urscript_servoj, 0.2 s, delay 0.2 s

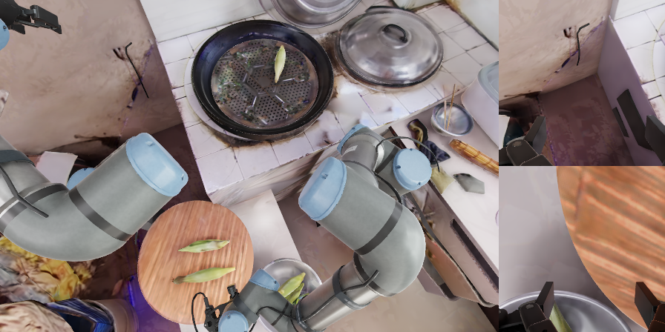R joints 46 -139 -95 -39 88 31, -361 72 187, 6 0 -100, 97 25 6, 75. L joints -46 -53 -111 -84 70 41, 373 525 748, 50 0 -87, -3 -100 -2, 88. Camera -230 20 1221, 36 -2 -93, -7 -100 0
servoj([0.8051, -2.4176, -1.6529, -0.6804, 1.5302, 0.5346]) # right
rq_move(38) # right
servoj([-0.8032, -0.9183, -1.9305, -1.4686, 1.2226, 0.7142]) # left
rq_move(0) # left

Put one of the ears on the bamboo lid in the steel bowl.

servoj([0.5569, -2.4069, -1.4476, -0.8579, 1.5709, 0.4480]) # right
rq_move(41) # right
